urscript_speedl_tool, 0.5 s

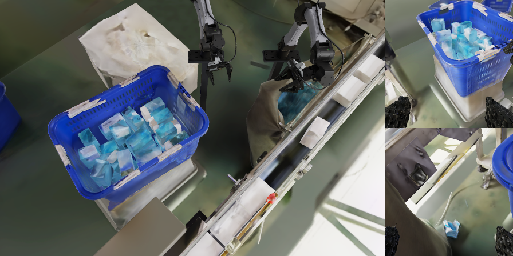R 148 1239 893, 18 47 -87, -93 36 0, 81. L 387 1098 779, -92 32 -21, -17 15 97, 64. Camera 1303, 0 89 46, 100 0 0

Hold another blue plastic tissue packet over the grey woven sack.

speedl(in_tool([0.030, 0.114, -0.017, -0.24, -0.13, 0.23]), a=5) # right
rq_move(32) # right
speedl(in_tool([0.011, 0.032, 0.049, -0.23, 0.00, 0.14]), a=5) # left
rq_move(82) # left
